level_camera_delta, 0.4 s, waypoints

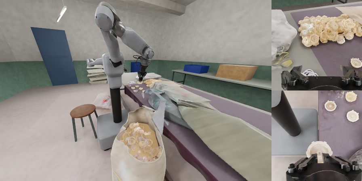R 47 241 847, -16 94 31, 90 1 44, 11. L -157 243 1526, 81 59 -3, -1 -4 -100, 88. Camera 471, 0 37 93, 100 -1 0

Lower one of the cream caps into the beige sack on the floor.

R503477476500501498494
